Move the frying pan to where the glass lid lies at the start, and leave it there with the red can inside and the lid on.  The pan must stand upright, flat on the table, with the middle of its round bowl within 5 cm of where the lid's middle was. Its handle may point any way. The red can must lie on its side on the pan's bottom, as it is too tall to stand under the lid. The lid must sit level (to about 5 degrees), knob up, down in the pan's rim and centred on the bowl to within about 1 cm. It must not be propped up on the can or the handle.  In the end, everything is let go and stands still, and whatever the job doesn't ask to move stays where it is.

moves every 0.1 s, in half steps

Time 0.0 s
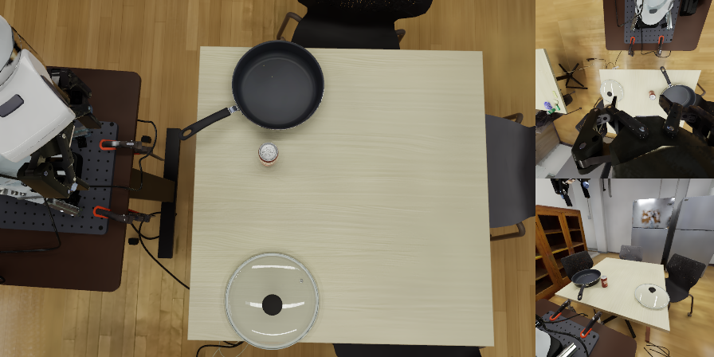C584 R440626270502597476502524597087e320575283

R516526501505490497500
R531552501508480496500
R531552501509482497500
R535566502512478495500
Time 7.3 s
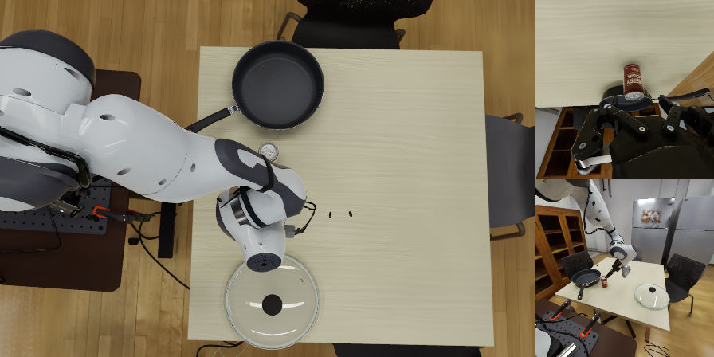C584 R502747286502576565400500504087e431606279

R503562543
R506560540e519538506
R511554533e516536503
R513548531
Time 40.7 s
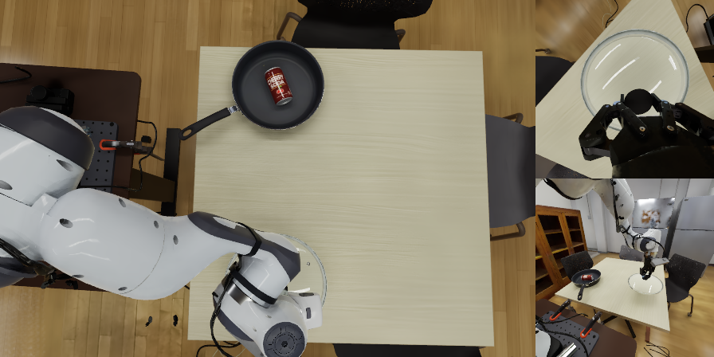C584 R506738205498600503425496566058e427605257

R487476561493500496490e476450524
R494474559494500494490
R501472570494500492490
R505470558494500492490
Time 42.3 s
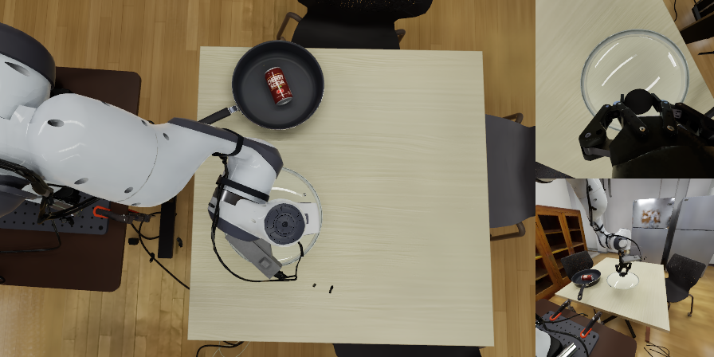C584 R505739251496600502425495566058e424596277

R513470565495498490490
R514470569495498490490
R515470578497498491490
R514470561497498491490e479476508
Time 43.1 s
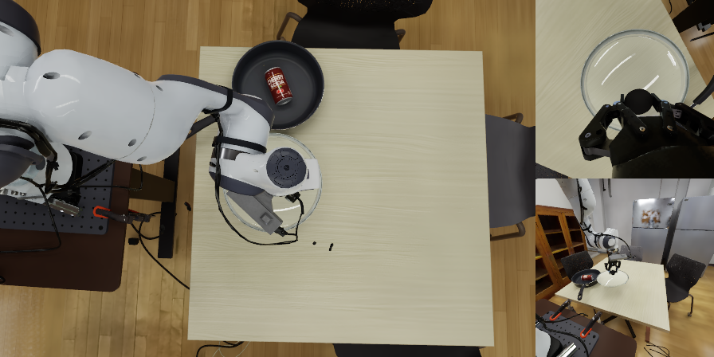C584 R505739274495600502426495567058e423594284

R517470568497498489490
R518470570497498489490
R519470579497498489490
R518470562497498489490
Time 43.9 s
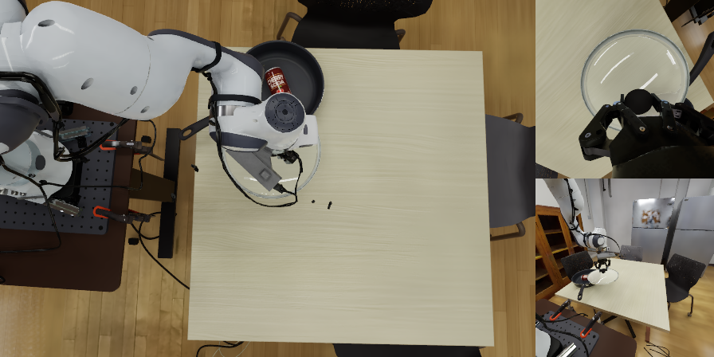C584 R504739297495600501425496567058e421594294

R528472572497498489490
R531474575499498489490
R535474582499498489490
R534476565499498489490
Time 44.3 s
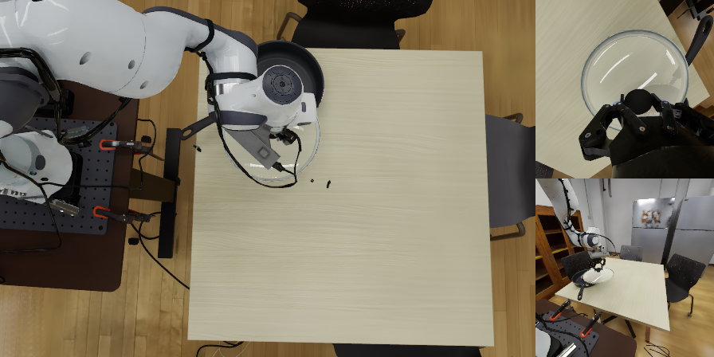C584 R504738309496600501425497566058e420594298

R534480571499498491490
R535482576499498491490
R536486587498498493490
R534488571498498493490
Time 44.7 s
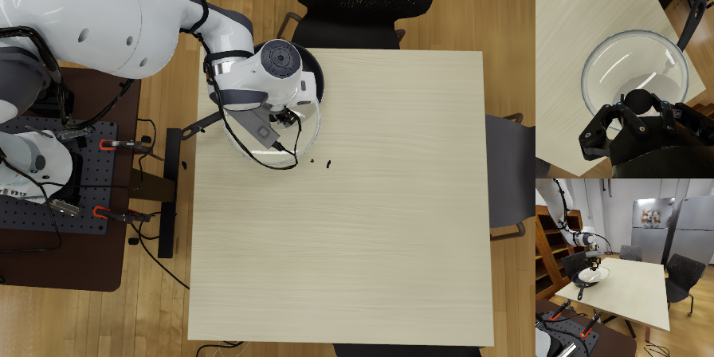C584 R504737320497600501425497566058e419595302

R534488573498498493490
R535490568498498493490e509518511
R536488566498500493490e510518509
R536488559500500494490
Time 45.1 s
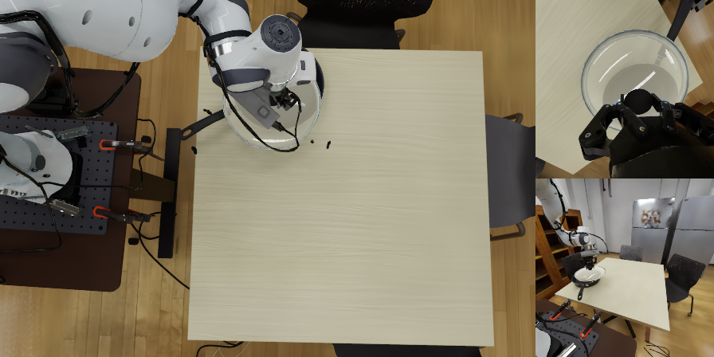C584 R505737330497600500425498566058e419596306

R536488551500500494490
R535488542500498494490
R535488536500498494490
R534488532500498494490
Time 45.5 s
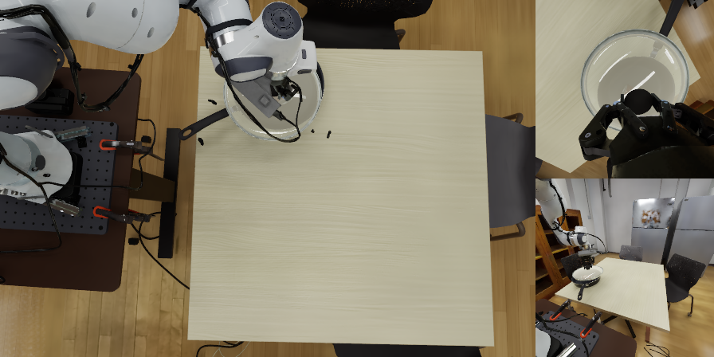C584 R505737336497600500425497567058e420598307

R533486529498498493490
R532486527498498493490
R532486527498498493490
R532486525500498494490
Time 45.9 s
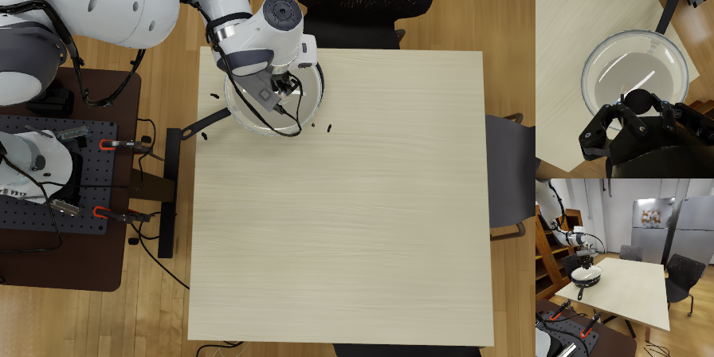C584 R505737339497600500425498566058e420599309

R532486518500498494490
R532486512500498494490
R531486510500498494490
R529486509500498494490
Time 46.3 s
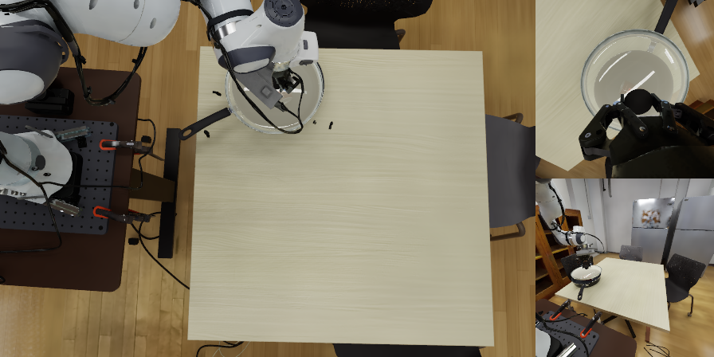C584 R507737340498600500425498566058e420599309

R525488508500500494490
R517492505
R510498501
R504502499
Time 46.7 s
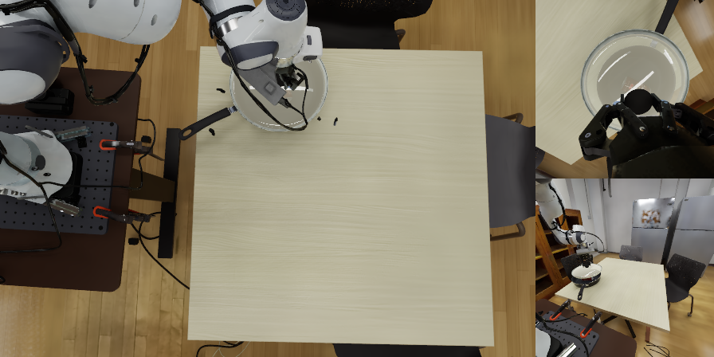C584 R509735341500600499425500566058e420599309

R501504498
hold
hold
hold
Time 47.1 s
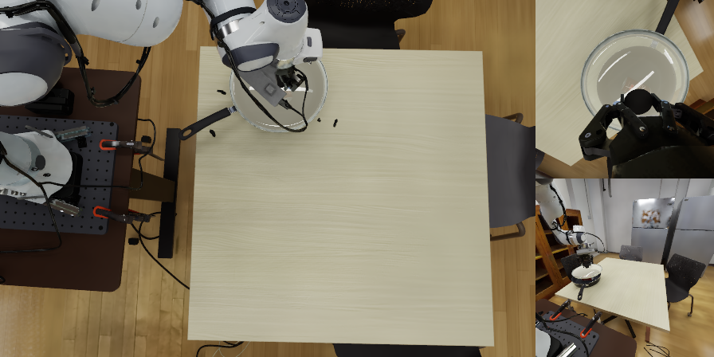C584 R509736341499600500425500566058e421600309

hold
hold
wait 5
R498508506
R500516515
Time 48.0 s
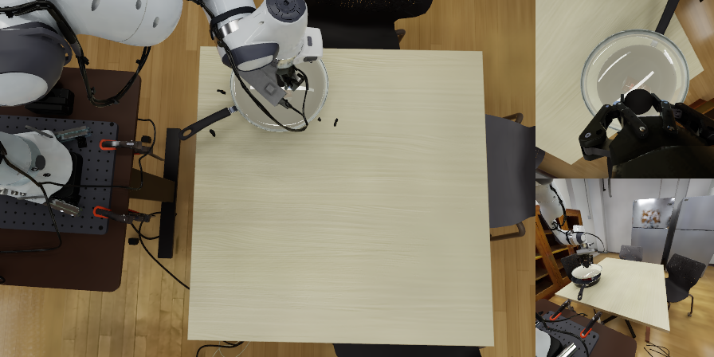C584 R509736341500600500425500566058e421600309

R500532525
R502544534
R506540529
R509540526
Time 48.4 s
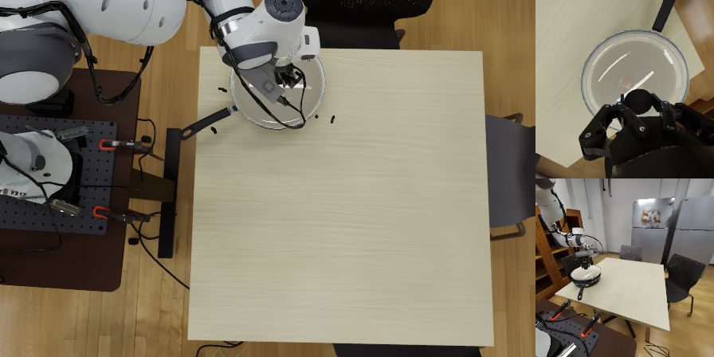C584 R508741345500600500425499566058e422603310

R509538519
R509532518
R508530513
R507526511
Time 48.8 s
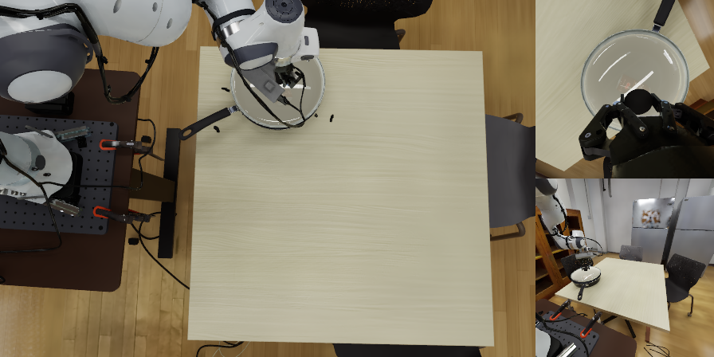C584 R509745346500600500425500566058e424606312

R506526508
R504522508
R504518508
R504516508
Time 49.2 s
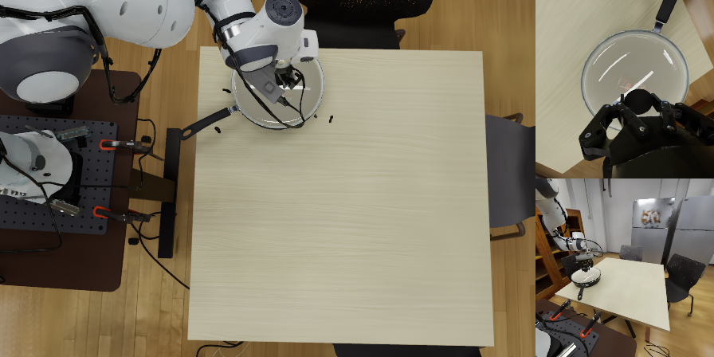C584 R509748347500600500425500566058e425608312

R504512508
R504512508
R505510506
R503510505
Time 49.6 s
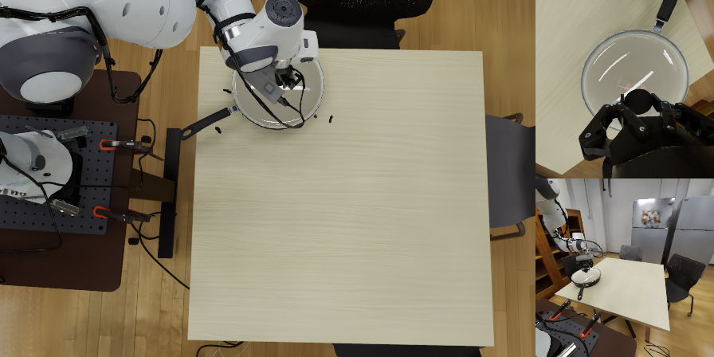C584 R509749347500600500425500566058e425609313

R503508505
R503506505
R503504505
R503504505
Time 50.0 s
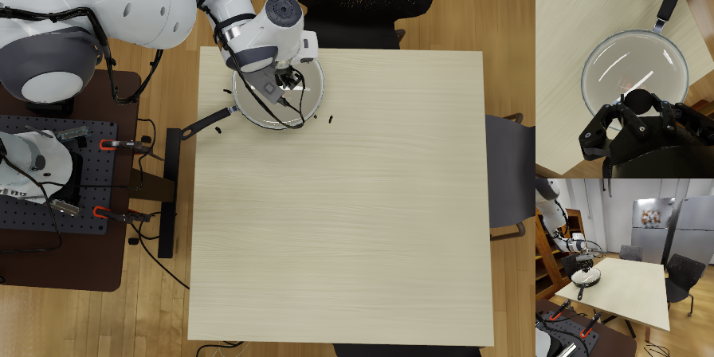C584 R509749347500600500425500566058e425609313

R503504505
R501504504
R502502501
hold
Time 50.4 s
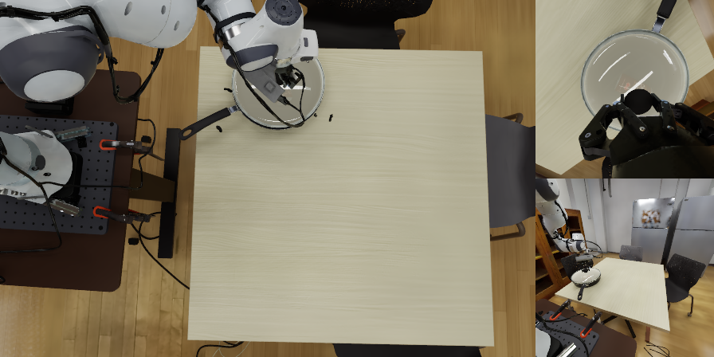C584 R509750348500600500425500566058e425610313

hold
hold
hold
hold
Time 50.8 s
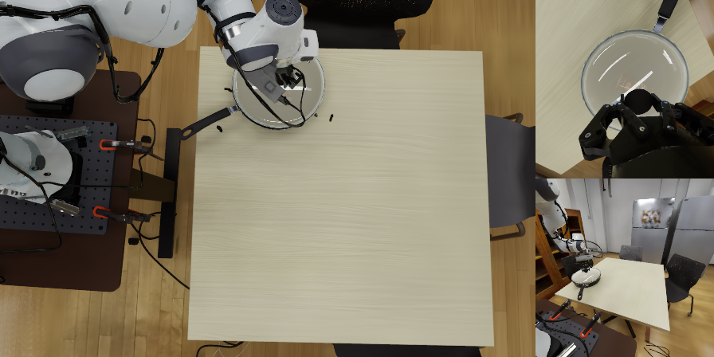C584 R510750347500600499425501566058e425610313

R498498499501500503516
R498498499501500503516
R498498499501500503516
R494502498499500502511
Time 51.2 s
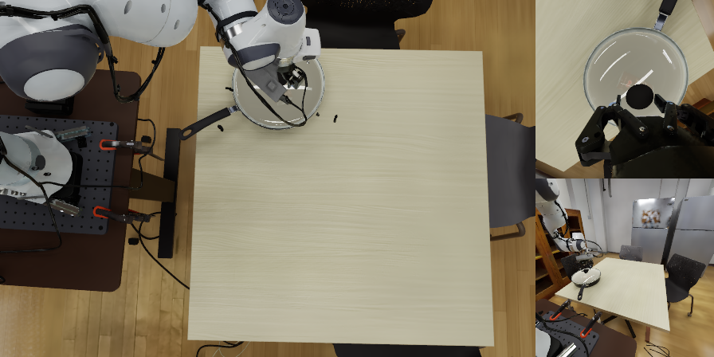C584 R511749348501600500425501566073e425610313

R487508496
R485510495
R487508496
R489508496
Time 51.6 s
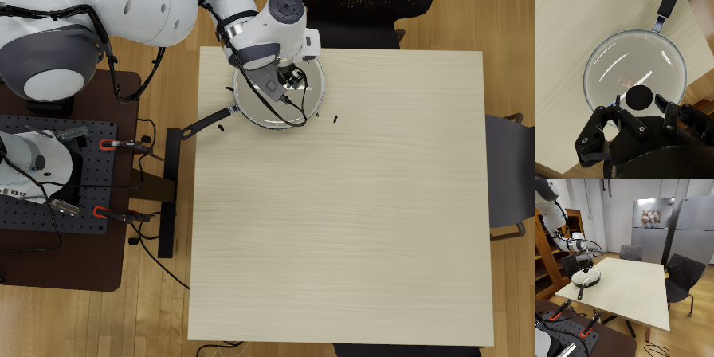C584 R510749348500600500425500567074e425610313

R492506498
R494506498
hold
hold
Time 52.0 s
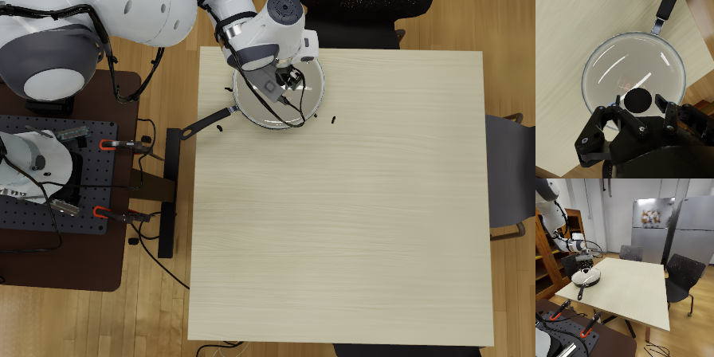C584 R509750347499600499425500566074e425610314

R503470505501498498511
R501438509501498498511
R499430531499484497511
R493430548494470498500
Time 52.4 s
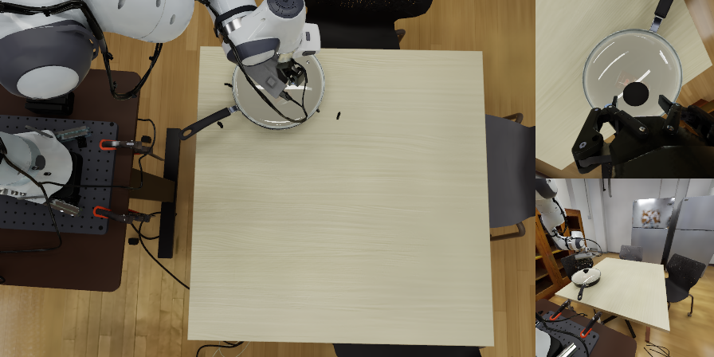C584 R510745350500600500423500564086e424608314

R486452565490458499500
R486474573486450498500
R490494579486448498500
R496504579484446497500
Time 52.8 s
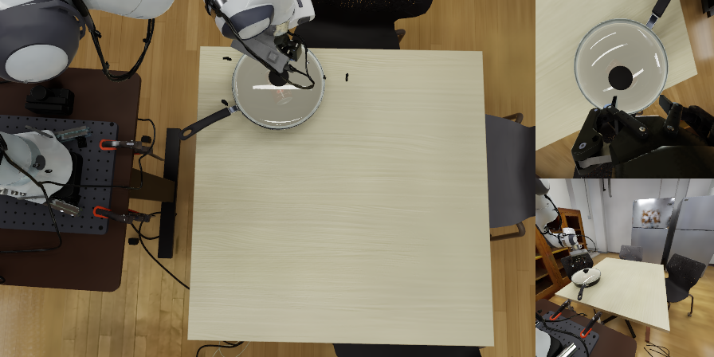C584 R506740362502600496411503545087e420606318

R504518581484446497500
R510528583484446497500
R514538584487446496500
R517542581487450496500
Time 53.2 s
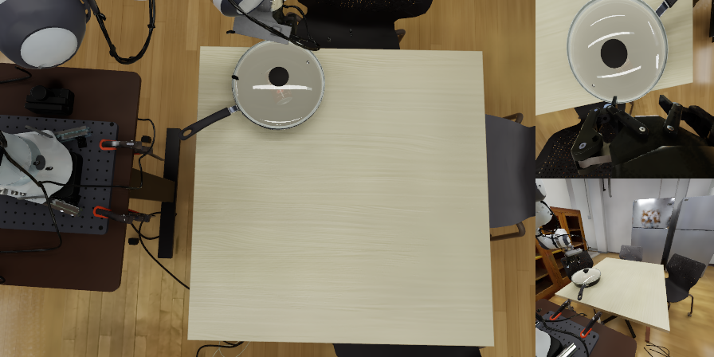C584 R503743374504600491402506519087e419611324

R520538565489460496500
R521534555490466497500
R524528545490470497500
R524524539492474498500
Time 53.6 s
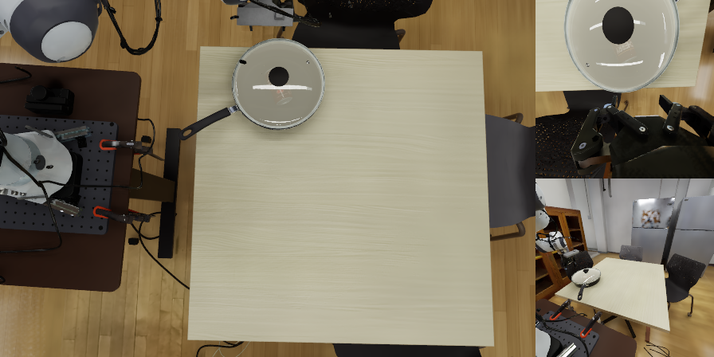C584 R502747383507599488400507502087e419618329

R523520534493478496500
R520518529493480496500
R519514521495486496500
R517512518494488498500
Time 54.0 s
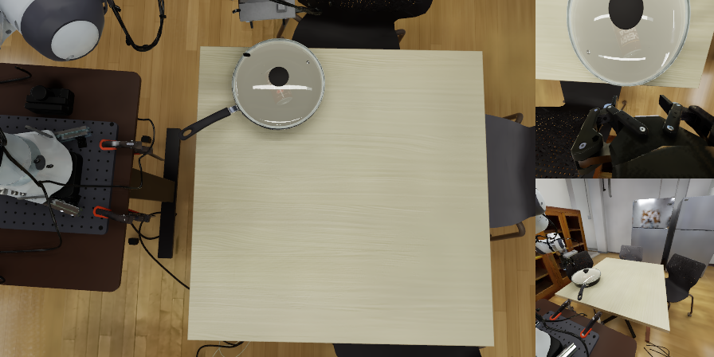C584 R502749387508599487400508494087e419621331

R518510516494488498500
R517510518495488496500
R517512520495486496500
R516510517495488496500
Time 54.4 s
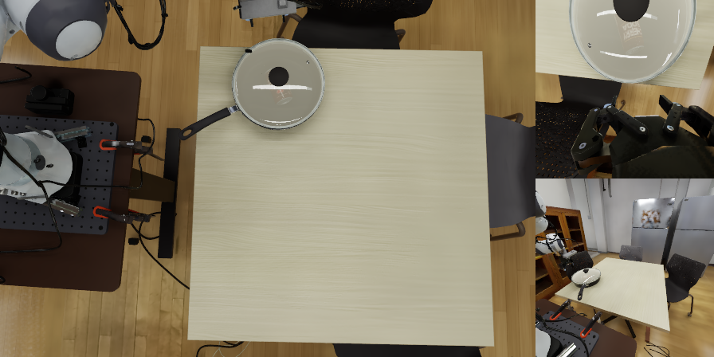C584 R502751389509599487401508488087e419623332

R517508512497492497500
R517506505496496499500
R518504502
R518502502
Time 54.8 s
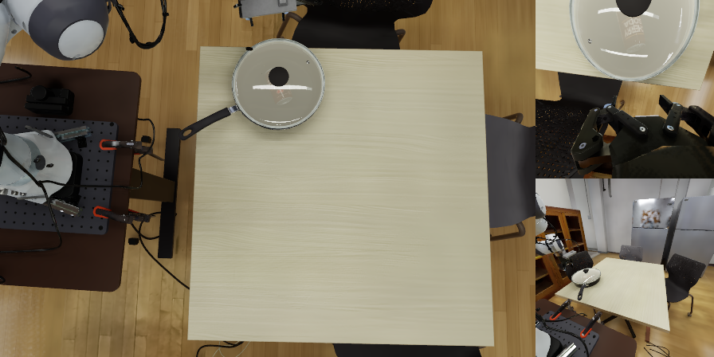C584 R502751390510599486401508487087e419625332

R518502502
R516502503
R510504501
R506504500
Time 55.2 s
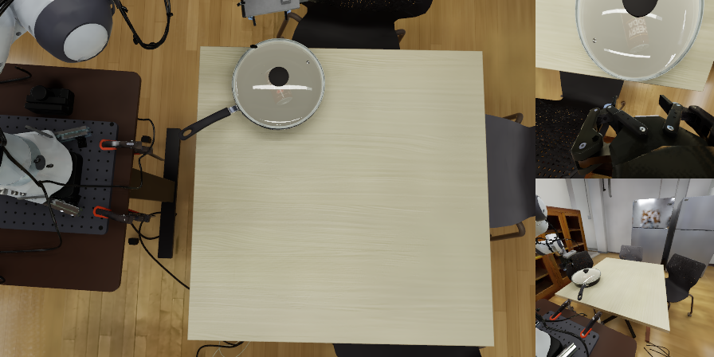C584 R504751390510598485401508485087e420627332

hold
hold
hold
R496496501
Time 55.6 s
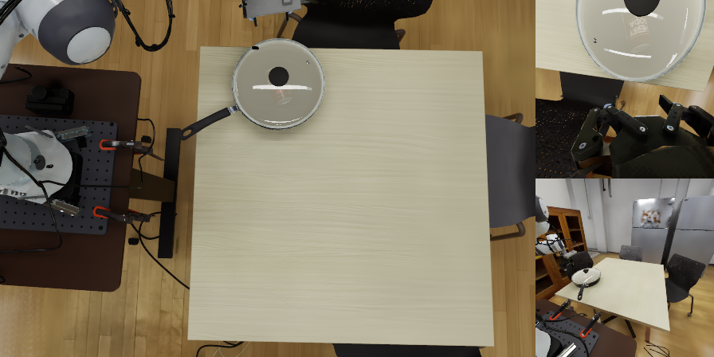C584 R505752390510598485401508485087e420627332

R496496501
R498496499
R499496497
R499496497
R499498497
R499496497
R499518497
R501538498
R503564499
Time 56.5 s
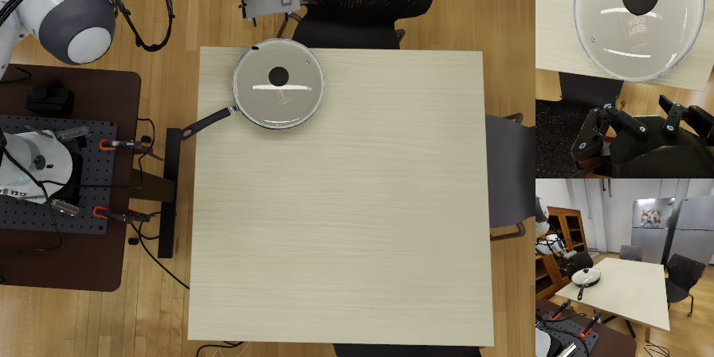C584 R504753390510598485401507486087e420629332

R504586501
R511588505
R516582509
R520566508504500495500
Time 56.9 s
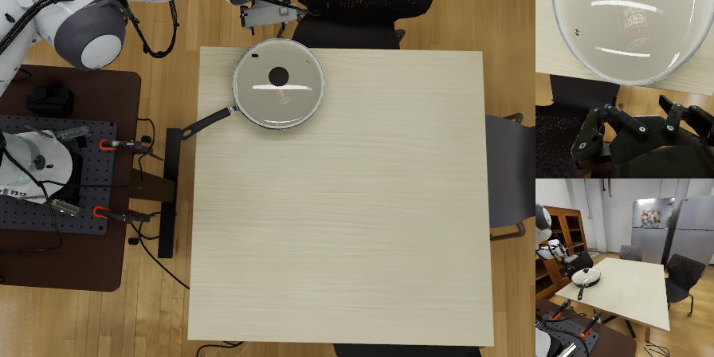C584 R503764389508598483401506486087e421636333

R521554507504500493500
R522538496504498493500
R523528486504498495500
R522518477504498495500
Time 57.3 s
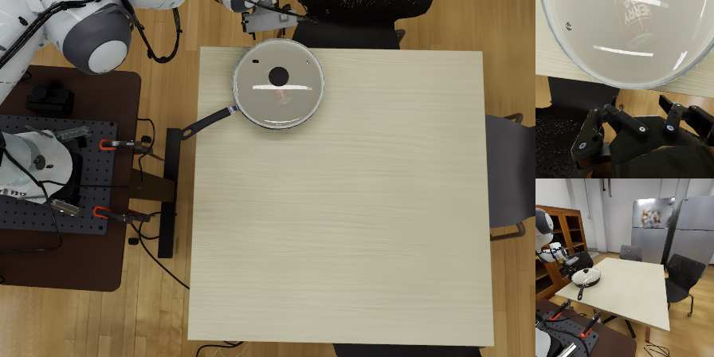C584 R504768387509598484401507487087e422640333

R522512471504498495500
R517510466
R512510462
R507506450503498499500
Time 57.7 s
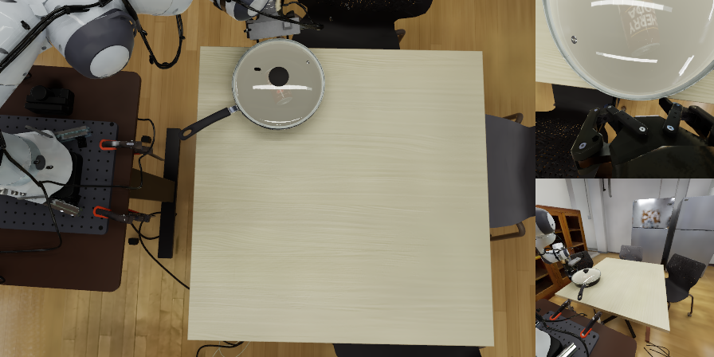C584 R507770383510598484401508488087e423640331

R507502437
R509496419503500499500
R511494399
R506492408
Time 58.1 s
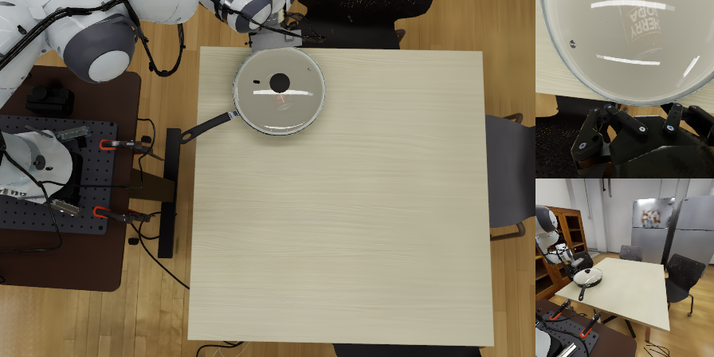C584 R509771376511598485401509490087e425637328

R506490399499500502500
R506490395
R502490413500500500500
R503490404
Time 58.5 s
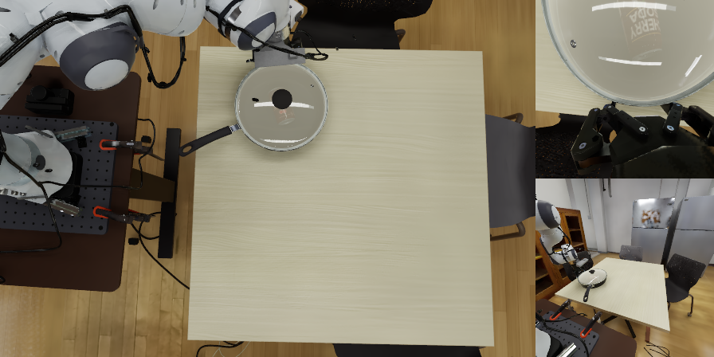C584 R511771365510598485401509492087e427633324

R505488397500500500500
R503488411
R503488403500500500500
R503488396500500500500
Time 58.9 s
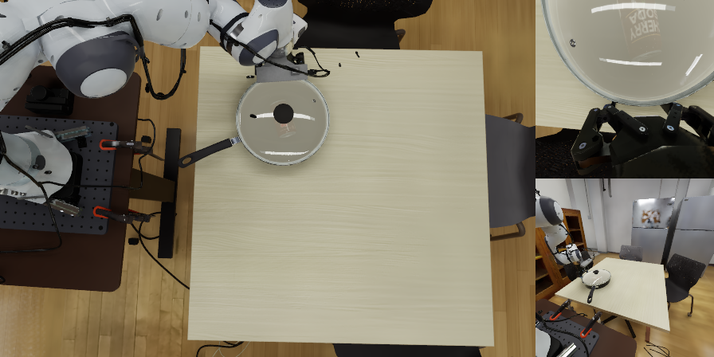C584 R513771354509598485401509495087e429630320

R501488410e512460460
R501488402500500500500e514460456
R502488398500502500500
R499488416
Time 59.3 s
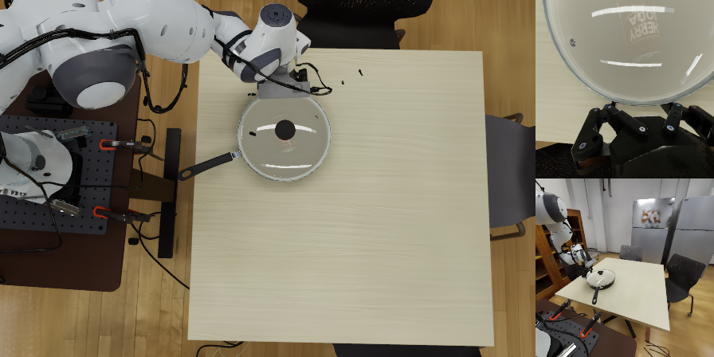C584 R515771342509598484400509497087e431628316

R497488409
R497488403502500501500
R495488417
R496488406502500501500
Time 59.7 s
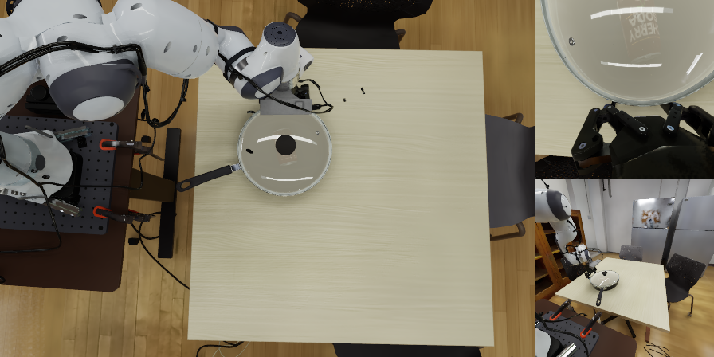C584 R516771332508598484400508500087e433626311

R498488399500500500500
R498488413
R498488405501500498500
R498488399501500498500
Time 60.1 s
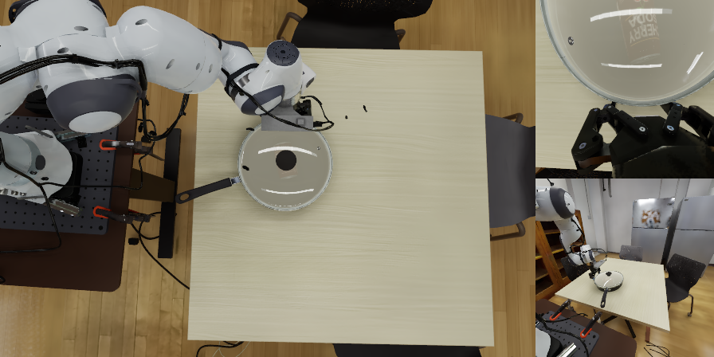C584 R517771321508598484400508502087e434624306

R496488413
R496488405501500498500
R496486398501500498500
R496486413
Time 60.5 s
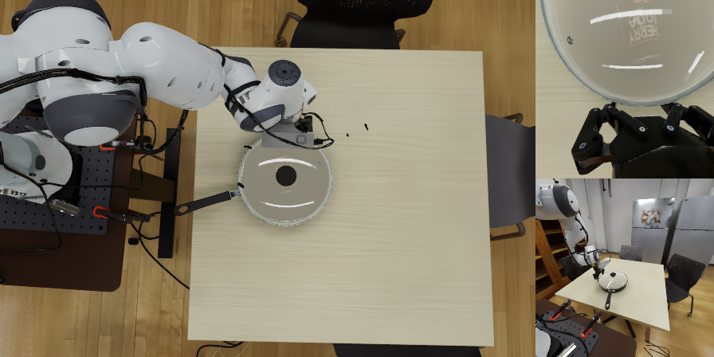C584 R517771310507598484400508504087e435623301

R494486406500500500500
R494486400500502500500
R493486414
R494488406
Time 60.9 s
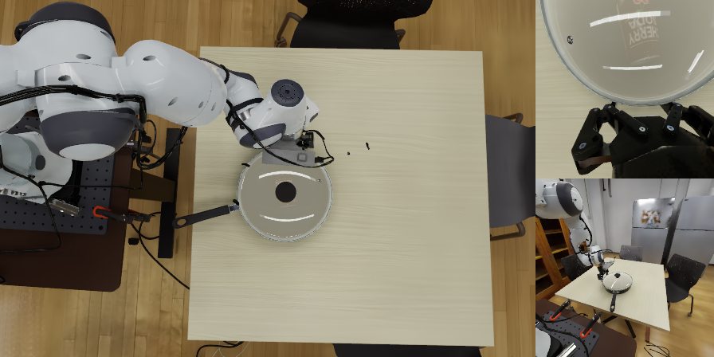C584 R518771299506598483401508507087e436622296

R492488399501500498500
R491488414
R492486405501500498500e500478448
R491486401501502498500
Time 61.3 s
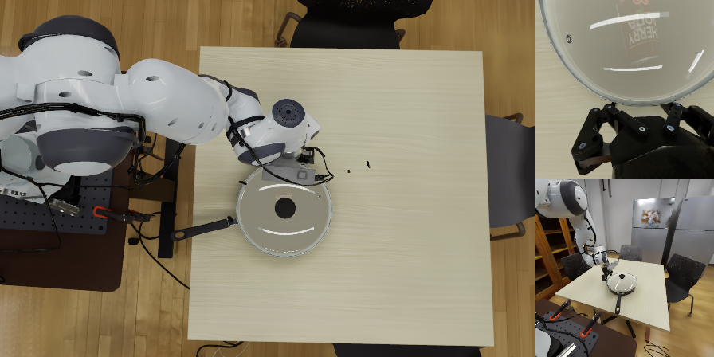C584 R518771288506598483401508509087e437622291

R491486415
R490486411
R489488407503500499500
R488488423
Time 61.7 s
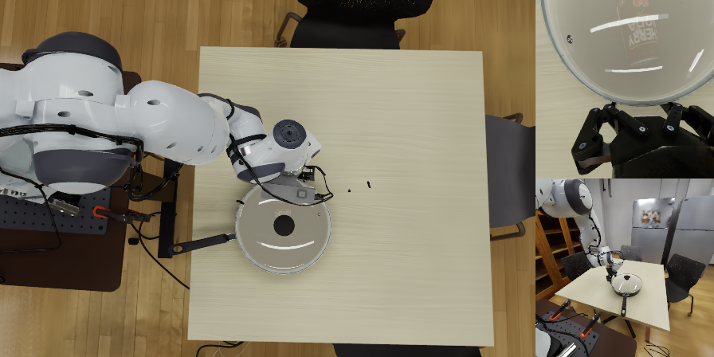C584 R518771276505598482401508511087e438621285

R489488415503500497500
R487488408503500497500
R488488423
R487488414503500499500
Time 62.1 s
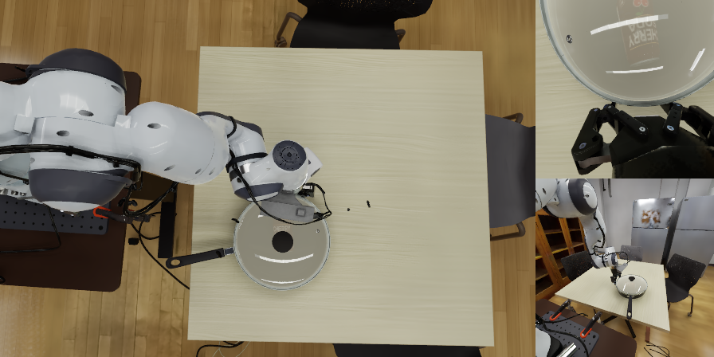C584 R518771265505598482401508514087e438621279

R485486407503502499500
R486486422
R486488416
R486488410501500496500
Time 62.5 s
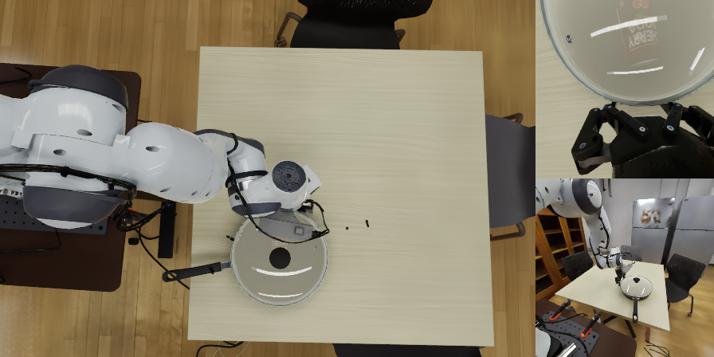C584 R517771254505598482402507516087e437621273

R488488425
R487488414501502496500
R486490410
R489490421
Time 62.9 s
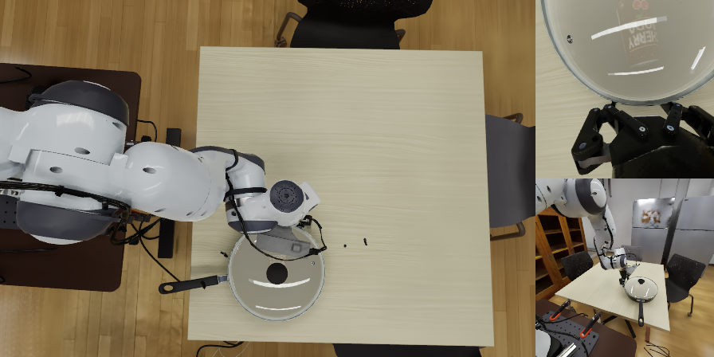C584 R515771244505598482402508518087e437621268

R490490419501500498500
R494490427
R496490434501500498500
R498492445
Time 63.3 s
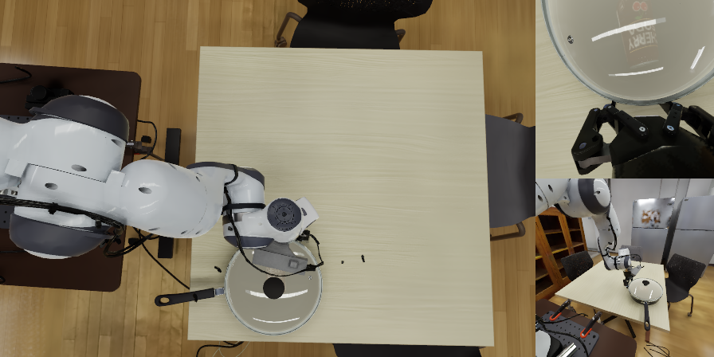C584 R514771235504598482402508520087e436621264

R499492449e492500464
R501494456503498499500e491500468
R500494458
R500494458
